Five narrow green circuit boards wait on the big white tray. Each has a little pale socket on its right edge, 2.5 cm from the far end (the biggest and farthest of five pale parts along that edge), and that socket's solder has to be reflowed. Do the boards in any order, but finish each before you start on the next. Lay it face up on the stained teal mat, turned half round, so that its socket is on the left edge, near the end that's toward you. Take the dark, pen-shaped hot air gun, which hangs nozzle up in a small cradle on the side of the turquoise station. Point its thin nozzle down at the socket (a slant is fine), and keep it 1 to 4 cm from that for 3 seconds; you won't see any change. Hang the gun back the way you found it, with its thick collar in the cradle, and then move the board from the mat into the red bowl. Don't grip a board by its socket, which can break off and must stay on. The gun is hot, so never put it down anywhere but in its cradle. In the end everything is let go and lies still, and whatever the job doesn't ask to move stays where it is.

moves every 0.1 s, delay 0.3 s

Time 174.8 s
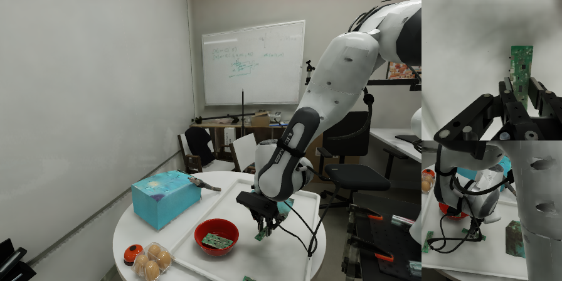C516 R544635409498600502431498572025e598480363

R518502540497528499490
R516502541497528499490
R515503541497528499490
R514503541497528499490
R514504542497528500490
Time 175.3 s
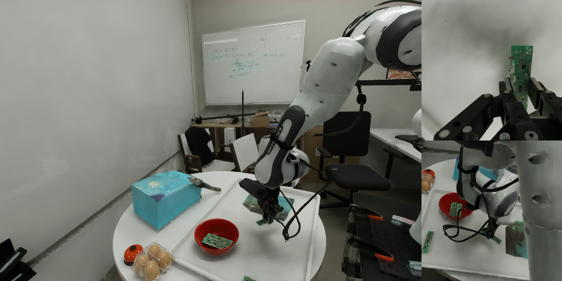C516 R552635425499600502459497591025e597481369

R514504542497528500490
R514504542497528500490
R513504542497528500490
R513504542497528500490
R513504542497528500490
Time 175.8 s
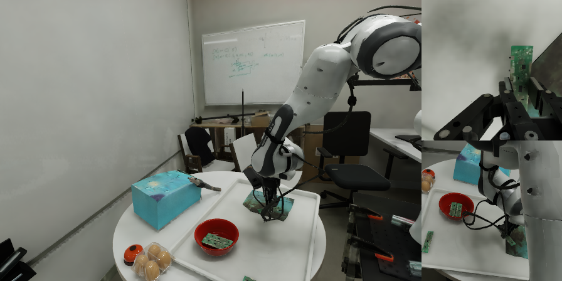C516 R558635442499600502492498600025e595483375

R513504543497528499490
R512506541497527499490
R511507537497525500490
R508508529498520500490
R506513521498515500490
